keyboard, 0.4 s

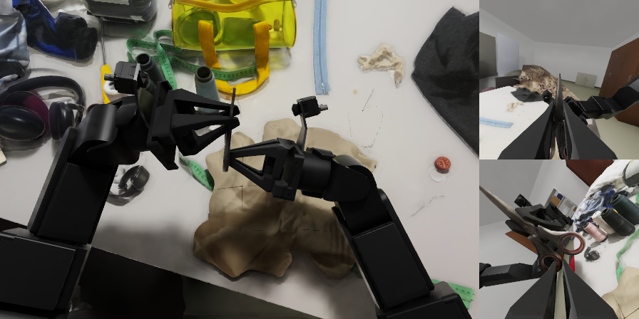R -16 446 175, -98 -11 15, 0 81 59, 8. L -18 370 200, 98 -22 3, 0 -15 -99, 15. Camera 632, -1 93 36, 100 1 0

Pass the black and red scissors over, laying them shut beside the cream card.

R> z14 L> a2 f1 s1 x15
